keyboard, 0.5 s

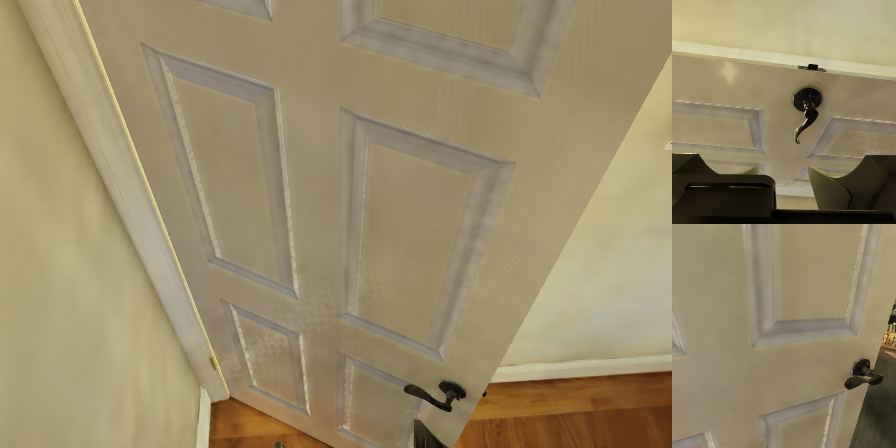R 170 1206 387, 10 1 100, 10 99 -2, 74. Camera 1370, 0 79 61, 100 0 0

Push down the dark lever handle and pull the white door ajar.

esc
